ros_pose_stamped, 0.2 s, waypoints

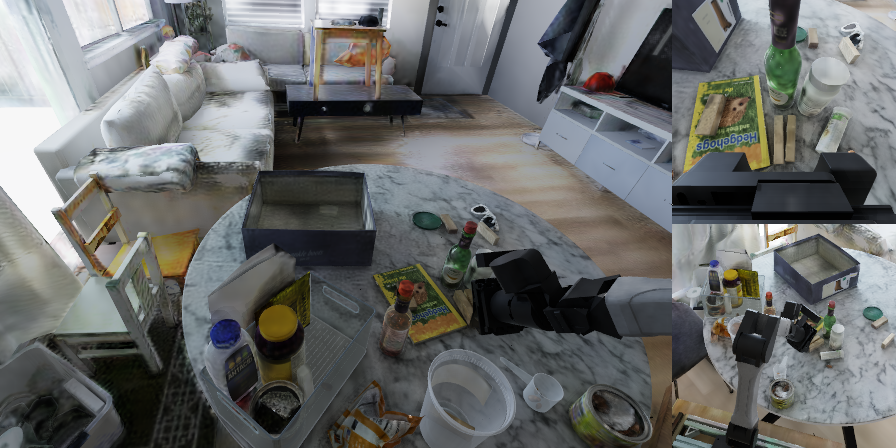R 460 -65 23, 56 -38 -74, -55 -84 2, 30. Camera 378 444 583, 57 -55 -62, -66 -75 5
pose: {position: {x: 0.4604, y: -0.0647, z: 0.0234}, orientation: {x: 0.895, y: -0.262, z: 0.344, w: 0.113}}
gripper: {position: 0.0298}

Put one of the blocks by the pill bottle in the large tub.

pose: {position: {x: 0.4740, y: -0.0662, z: 0.0239}, orientation: {x: 0.889, y: -0.252, z: 0.367, w: 0.104}}
gripper: {position: 0.0312}
